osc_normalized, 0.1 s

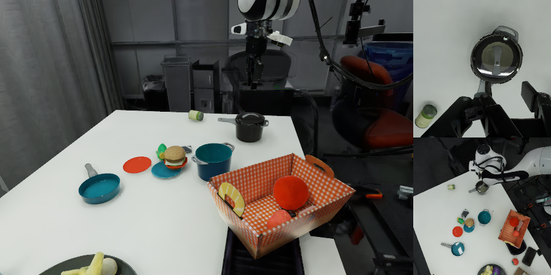R 445 -461 219, 4 0 -100, -24 97 -1, 44. Camera 488 421 473, 13 -87 -47, -99 -13 -3

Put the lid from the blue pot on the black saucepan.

[-0.003, 0.000, 0.000, -0.008, -0.001, -0.001, 0.01]
